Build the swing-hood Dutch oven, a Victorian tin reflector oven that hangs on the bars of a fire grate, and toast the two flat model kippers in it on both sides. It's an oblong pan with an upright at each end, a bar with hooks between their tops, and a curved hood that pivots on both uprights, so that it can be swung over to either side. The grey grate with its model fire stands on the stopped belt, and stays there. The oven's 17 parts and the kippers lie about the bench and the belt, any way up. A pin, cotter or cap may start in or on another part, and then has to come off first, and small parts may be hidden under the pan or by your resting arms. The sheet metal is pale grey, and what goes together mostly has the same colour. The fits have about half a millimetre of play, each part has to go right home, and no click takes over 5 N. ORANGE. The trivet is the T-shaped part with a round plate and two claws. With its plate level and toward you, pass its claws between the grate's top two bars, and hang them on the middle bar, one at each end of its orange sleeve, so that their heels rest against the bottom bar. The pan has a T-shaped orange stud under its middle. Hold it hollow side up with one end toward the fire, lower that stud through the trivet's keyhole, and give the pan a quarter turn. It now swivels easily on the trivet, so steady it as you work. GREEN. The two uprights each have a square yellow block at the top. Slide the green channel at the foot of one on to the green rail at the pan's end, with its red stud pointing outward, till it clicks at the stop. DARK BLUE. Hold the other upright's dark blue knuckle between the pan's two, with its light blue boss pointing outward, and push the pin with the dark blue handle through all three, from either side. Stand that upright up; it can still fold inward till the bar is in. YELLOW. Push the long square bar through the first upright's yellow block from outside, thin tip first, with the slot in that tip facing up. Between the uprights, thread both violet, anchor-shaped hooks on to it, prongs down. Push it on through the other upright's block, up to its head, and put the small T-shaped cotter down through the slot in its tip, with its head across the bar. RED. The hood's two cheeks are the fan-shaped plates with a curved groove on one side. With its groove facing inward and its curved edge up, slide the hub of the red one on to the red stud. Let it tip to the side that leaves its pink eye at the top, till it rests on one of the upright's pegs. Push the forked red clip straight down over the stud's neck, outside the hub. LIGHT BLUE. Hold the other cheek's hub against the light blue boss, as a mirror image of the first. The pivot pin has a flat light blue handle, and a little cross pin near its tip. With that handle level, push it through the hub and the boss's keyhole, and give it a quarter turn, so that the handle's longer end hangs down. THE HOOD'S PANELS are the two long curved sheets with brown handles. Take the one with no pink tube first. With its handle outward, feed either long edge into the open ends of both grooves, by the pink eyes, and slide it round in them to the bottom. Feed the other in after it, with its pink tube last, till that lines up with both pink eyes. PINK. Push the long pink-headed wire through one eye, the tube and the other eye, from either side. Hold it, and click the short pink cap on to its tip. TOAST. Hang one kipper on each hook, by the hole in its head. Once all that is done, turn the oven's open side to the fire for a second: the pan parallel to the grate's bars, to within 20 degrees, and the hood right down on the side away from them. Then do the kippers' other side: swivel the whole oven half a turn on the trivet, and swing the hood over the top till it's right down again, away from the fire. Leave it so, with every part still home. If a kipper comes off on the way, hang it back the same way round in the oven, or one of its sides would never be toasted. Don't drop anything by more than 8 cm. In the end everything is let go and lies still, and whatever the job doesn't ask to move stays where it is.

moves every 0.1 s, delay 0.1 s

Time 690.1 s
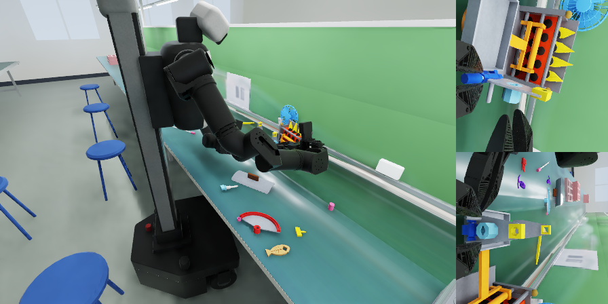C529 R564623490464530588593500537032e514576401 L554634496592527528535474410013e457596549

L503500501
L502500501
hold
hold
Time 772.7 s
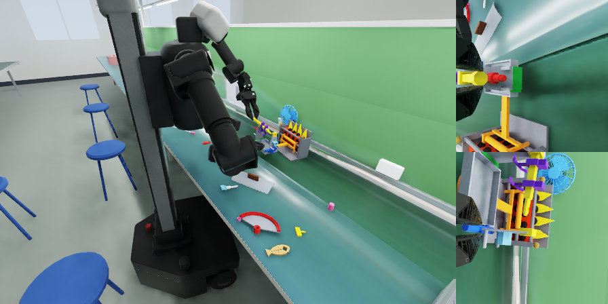C529 R547626492587523544546494412010e500575386 L541613546524576440593500537018e471501608

R503502500504502495500
R503503499503502495500
R502502499502502497500
R502502499502502498500
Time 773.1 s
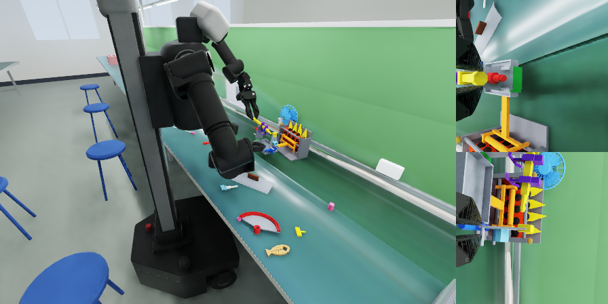C529 R548626491589515542543495410010e499578389 L541613546524576440593500537018e471501608

R503501500504502496500
R503502500504502495500
R503503499503502495500
R503502499504502495500
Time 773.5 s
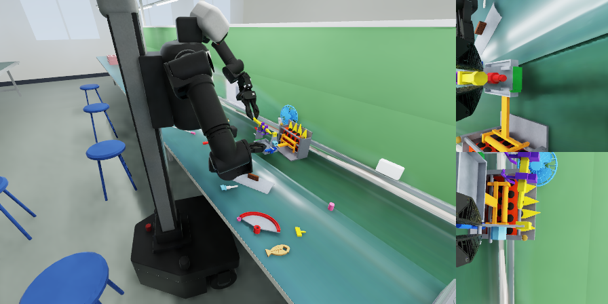C529 R549626491591507541541497409010e497581392 L541613546524576440593500537018e471501608

R503502499504503495500
R502503500502502497500
R501502500
hold
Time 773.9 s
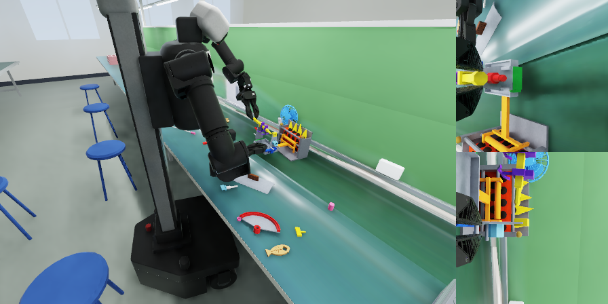C529 R551626491592500538538499408010e496584396 L541613546524576440593500537018e471501608

hold
hold
R505501503500500500526
R510501505500500500526
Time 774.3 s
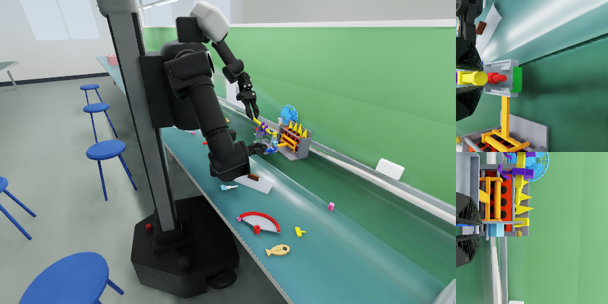C529 R551626491592500538538499408013e496584396 L541613546524576440593500537018e471501608

R511499505500500500520
R511498504500500500507
R510499505
R510499505
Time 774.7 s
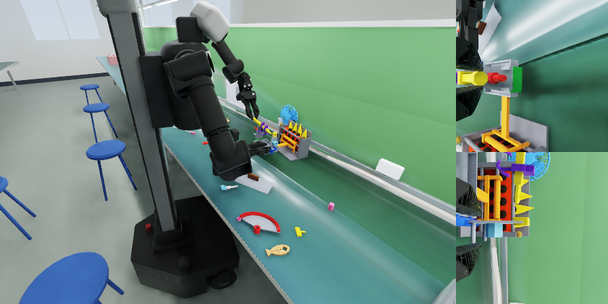C529 R555627493592501538538499408035e497584397 L541613546524576440593500537018e471501608

R510499504
R509499503
R508499503
R507499504
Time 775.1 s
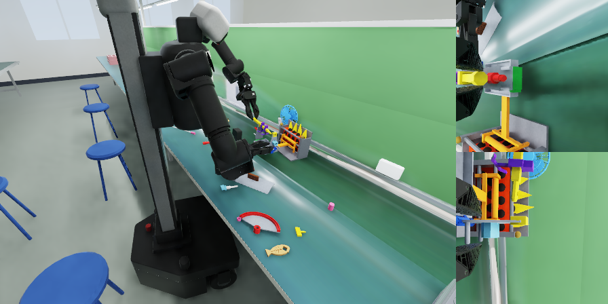C529 R558627494592501538538499408035e499584398 L541613546524576440593500537018e471501608

R507499503
R506499503
R506500502
R505499502
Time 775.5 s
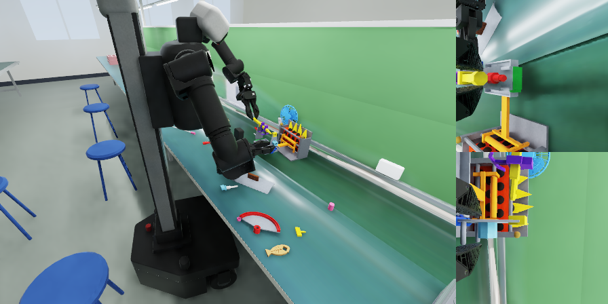C529 R560627495592501538538499408035e499584399 L541613546524576440593500537018e471501608

R505499502
R505499503
R505499503
R505499502
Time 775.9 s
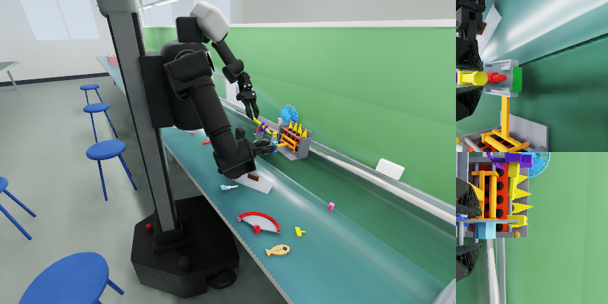C529 R561627496592501538538499408035e500584400 L541613546524576440593500537018e471501608

R505499502
R505499502
R504499502
R505500502
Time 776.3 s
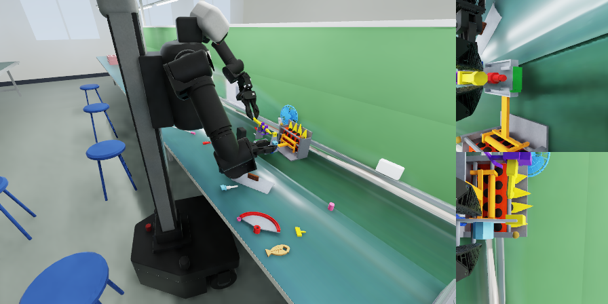C529 R563626496592501538538499408035e500584400 L541613546524576440593500537018e471501608

R505500503
R504499502
R502499501501500499477
R502499500500500499477
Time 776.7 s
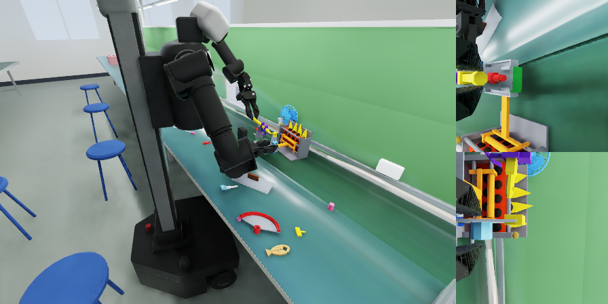C529 R564627497592500538538499408033e501584401 L541613546524576440593500537018e471501608

R501500501500500500482
R500500501500500500488
R500500500500500500488
R500500500500500500488
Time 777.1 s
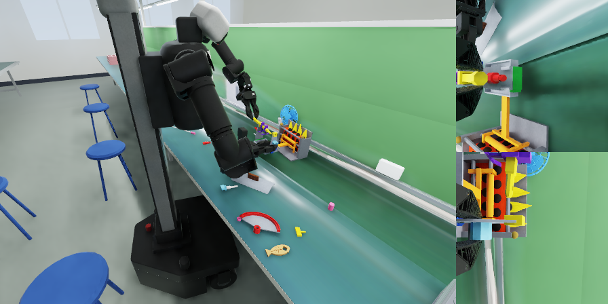C529 R564626497592500538538499408025e501584401 L541613546524576440593500537018e471501608

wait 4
L501502495498499499490e501504501
L504504487494498497490e503512502
L505504485493498497490e503514503
L503502492497499499490e501508502
L502501498
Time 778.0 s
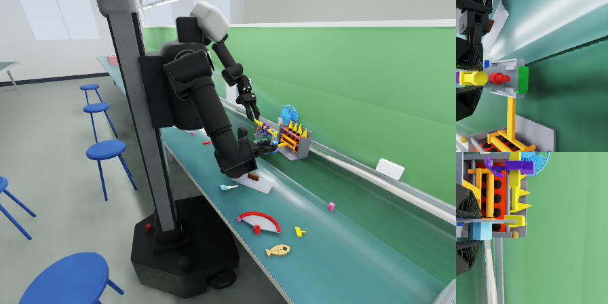C529 R564626497592500538538499408025e501584401 L542614542527571436592500539018e472504609

L501500499
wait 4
L501500499
L501500497
L501500496
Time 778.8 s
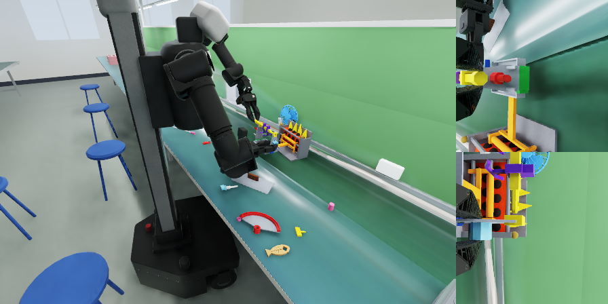C529 R564626497592500538538499408025e501584401 L543614542528571436592500539018e472505609

L502500496
L502500496
L501500496
L501500498
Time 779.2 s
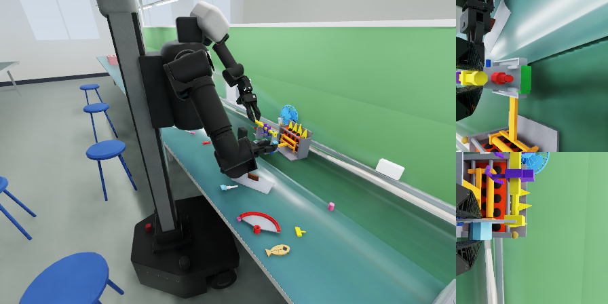C529 R564626497592500538538499408025e501584401 L543614540528571436592500539018e473505608

L501500497
L501500496
L502500496
L501500498
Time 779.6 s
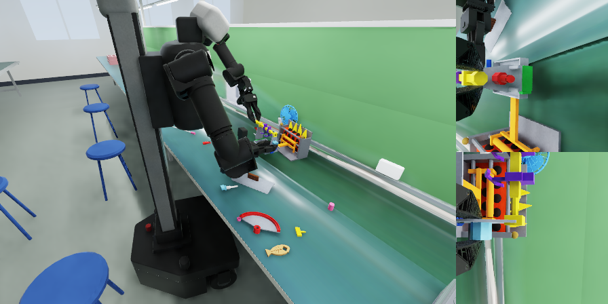C529 R564626497592500538538499408025e501584401 L544614539527571435592500539018e474505608

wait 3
L501500498
L502500496
L502500495
L502500496
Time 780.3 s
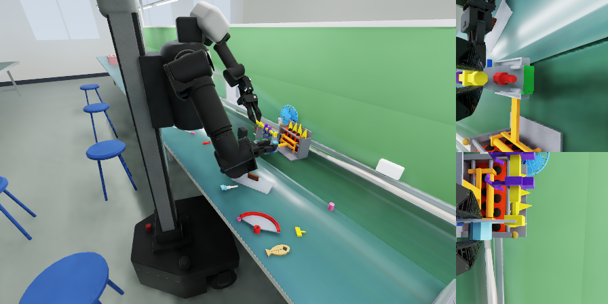C529 R564626497592500538538499408025e501584401 L544614538527571436592500539018e475505607

L502500496
L502500496
L502500496
L502500496
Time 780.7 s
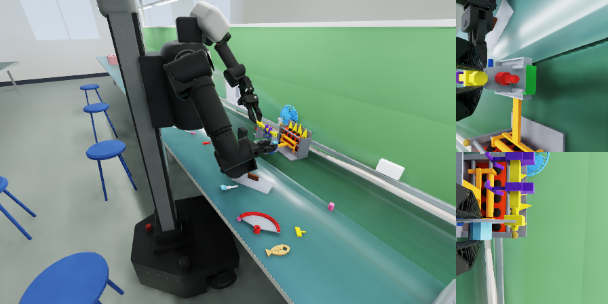C529 R564626497592500538538499408025e501584401 L545615537527571436592500539018e476505607

L501500497
L501500497
L502500496
L502500496
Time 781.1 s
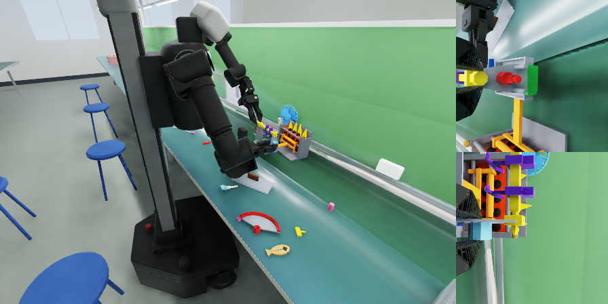C529 R564626497592500538538499408025e501584401 L545615535527571436592500539018e477505606

L502500496
L501500496
L501500498
L501500498
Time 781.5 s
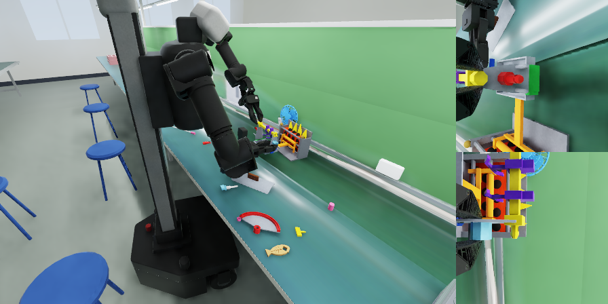C529 R564626497592500538538499408025e501584401 L546615534527572436592500539018e478504606

L501500498
L501500498
L500500498
hold
hold
L501500498
L501500498
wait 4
R500500500500500500514 L500500499500500500514
R500500500500500500508 L500500500500500500508
R495499498500500500505 L498496503500500500505
R491499496 L497492506
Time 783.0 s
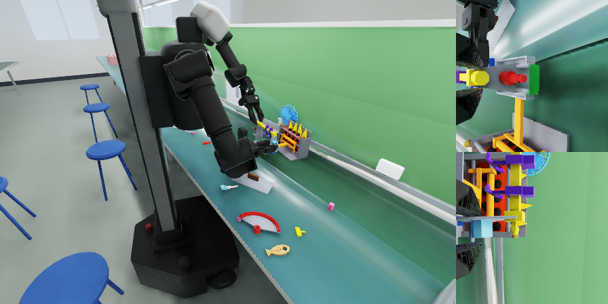C529 R564626497592500538538499408032e501584401 L546614534528572436592500539025e478504606

R489501495 L497491508
R490502495 L497493507
R491499496 L497494506
R492497496 L497494505
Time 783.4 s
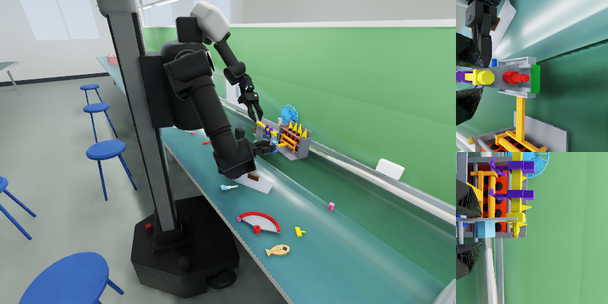C529 R561626496592500538538499408032e500584400 L545611537528572436592500539025e475503607

R493497497 L497494505
R494498497 L497495505
R494498497 L498496504
R495498496 L498496504
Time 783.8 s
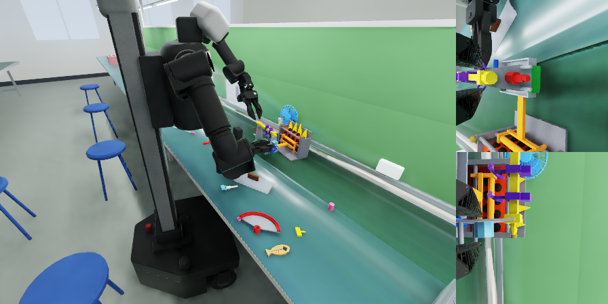C529 R558625495592500538538499408032e499584398 L544609539528572436592500539025e472501608

R496499497 L498496503
R496499497 L499498501
R496498498
R496498498
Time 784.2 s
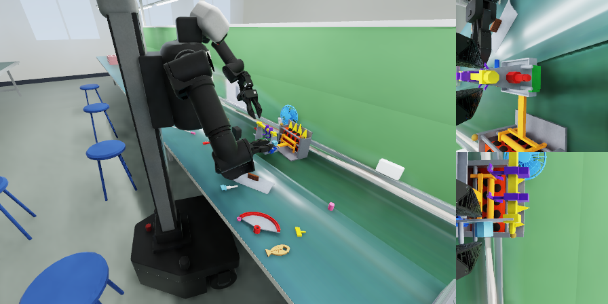C529 R557624494592500538538499408032e499583397 L544608540528572436592500540025e471501608

R496498498
R496499497e494500495
R497498497e494500495
R497498497
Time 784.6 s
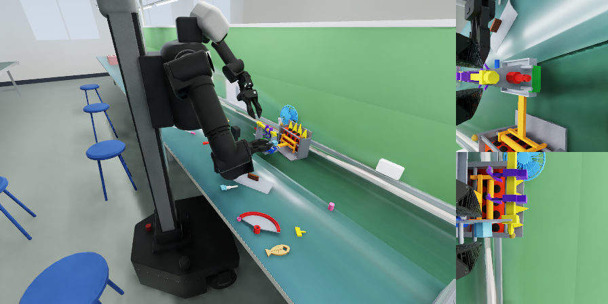C529 R556623494592500538538499408032e498583396 L544608540528572436592500539025e471501608

R497497498
R497498498
R497498498
R497498498
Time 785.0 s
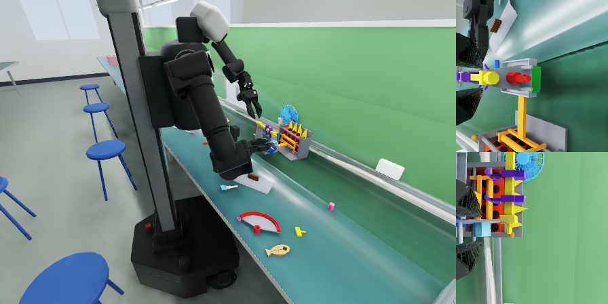C529 R555622493592500538538499408032e497583395 L544608540528572436592500539025e471501608

R497498498
R498500498
R499501498
R499501498
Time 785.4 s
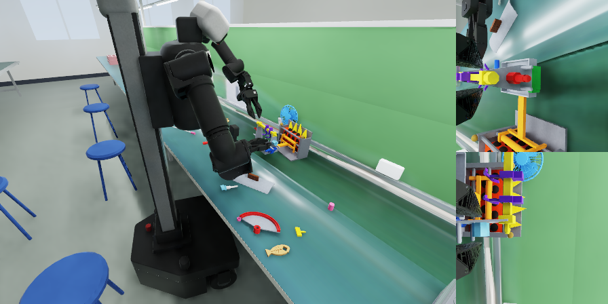C529 R554621493592500538538499408032e497582394 L544608540528572436592500539025e471501608

hold
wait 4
R500498500500498499500e500498498
R501493500497495495500e502494491
R502488499492490490500e503487483
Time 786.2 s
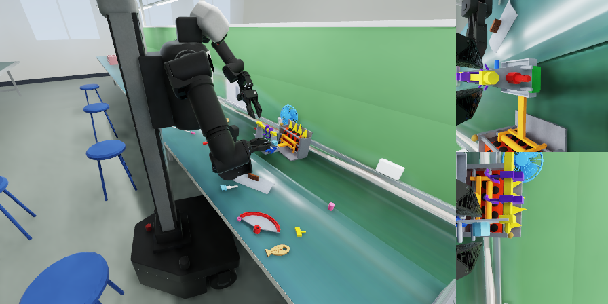C529 R554621493591499540540497409032e497581393 L544608540528572436592500539025e471501608

R501484497487485485500e504479475
R500483494482482482500e505472469
R497487491478480480500e505466466
R494494486473478478500e504459465
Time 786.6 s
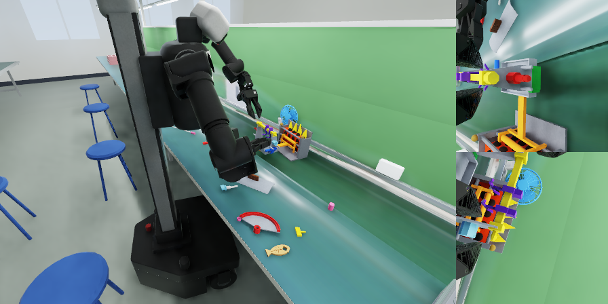C529 R552616492578492563557468425032e498572382 L544608540528572436592500539025e471501608

R493505478468477478500e501453464
R495514468464478479500e498448466
R500521456461480479500e496445469
R505524445459483480500e494443474
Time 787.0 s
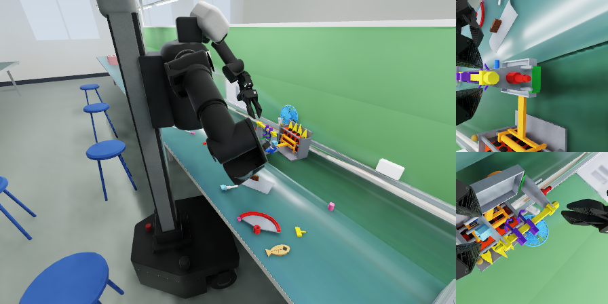C529 R547621482551510586559424474032e498553368 L544608540528572436592500539025e471501608

R513523435459486482500e491443479
R519517429460489484500e489446484
R526510426462492484500e488450489
R526502431467494486500e488457493
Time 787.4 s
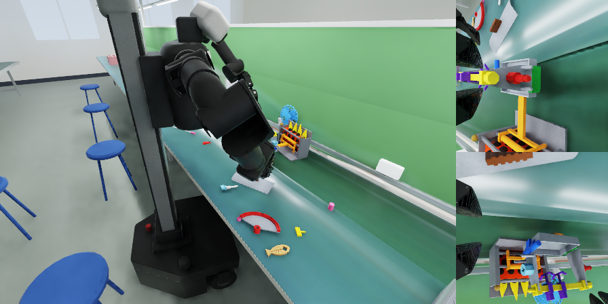C529 R551632454541550576538415536032e495531360 L544608540528572436592500539025e471501608

R524496441474496489500e491464496
R518494455481498492500e493473498
R511495474488499495500e495484499
R504497491495500498500e498494500
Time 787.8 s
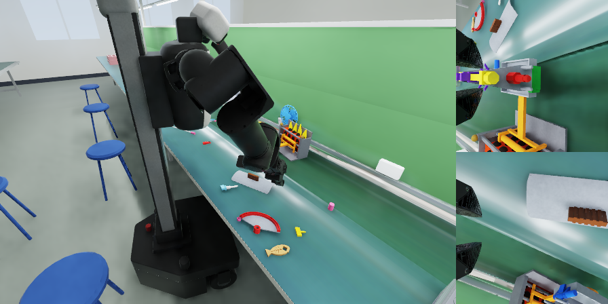C529 R559631431545568557524429566032e491518358 L544608540528572436592500539025e471501608

R503497500
R502499501
R502499500
R502499500
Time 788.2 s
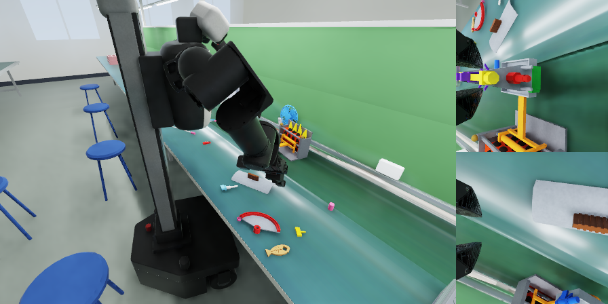C529 R560631430546569556523430568032e491516358 L544608540527572436592500539025e471501608

R501499501
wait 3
R500503496498498501500e500501500
R499512486491494502500e500502500
R499523468482491503500e501505500
R500528450475489504500e501506500
R504528431469488504500e501507500
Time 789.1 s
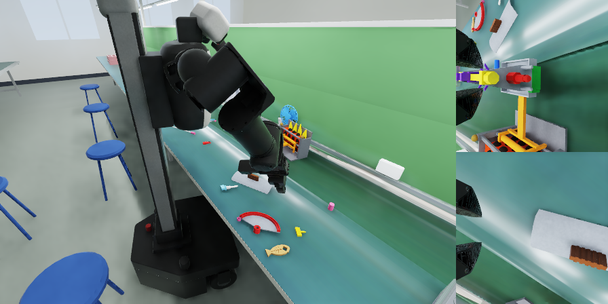C529 R558638421537581546518445582032e491517358 L544608540527572436592500539025e471501608

R509522417467489504500e502507500
R512513414468492503500e503506501
R513504425473495501500e502505501
R509499453483497500500e501503500
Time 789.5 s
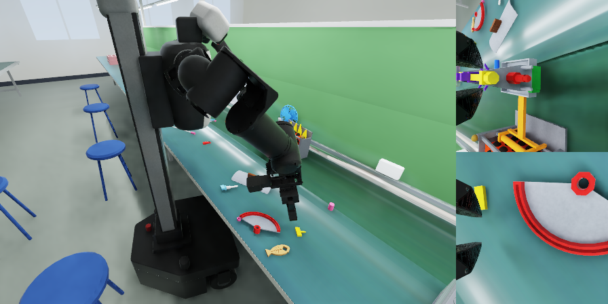C529 R560646388527596508506490599032e491520359 L544608540527572436592500539025e471501608

R504499482494499500500e501502500
R500501497
hold
hold
